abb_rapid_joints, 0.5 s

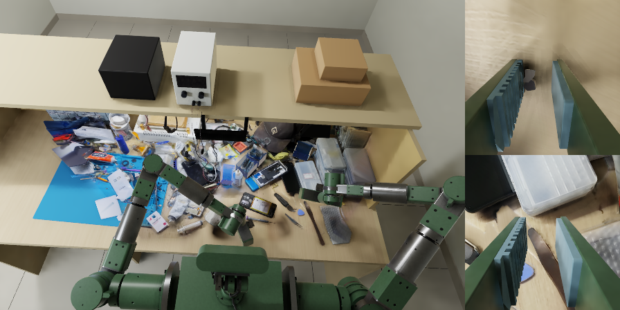R joints 38 59 -42 -119 79 57 97, 437 -352 100, 46 -7 -88, -18 -98 -1, 21. L joints -19 103 17 -106 -99 62 -50, 282 -46 13, 3 -9 -100, -91 -41 1, 20. Camera -108 11 1195, 56 0 -83, 4 -100 3
T_ROB_R: MoveAbsJ [37.6,59.4,-42.4,-118.5,78.9,57.5,97.5], vmax, fine, tool0;
T_ROB_R: g_MoveTo 21.0;
T_ROB_L: MoveAbsJ [-18.6,103.4,16.6,-105.7,-98.8,61.7,-49.6], vmax, fine, tool0;
T_ROB_L: g_MoveTo 20.5;

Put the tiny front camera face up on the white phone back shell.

T_ROB_R: g_MoveTo 19.9;
T_ROB_L: MoveAbsJ [-11.5,89.2,22.5,-129.3,-49.2,54.2,-79.2], vmax, fine, tool0;
